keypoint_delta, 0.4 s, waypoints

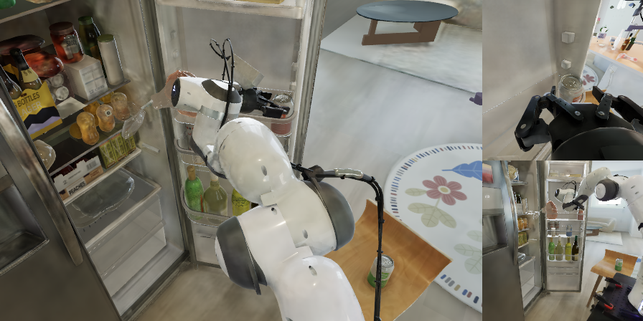R 116 595 918, 80 38 47, 51 -1 -86, 88. Camera 1781, 0 67 74, 100 0 0

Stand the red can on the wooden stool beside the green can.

R524513517497498504500500506
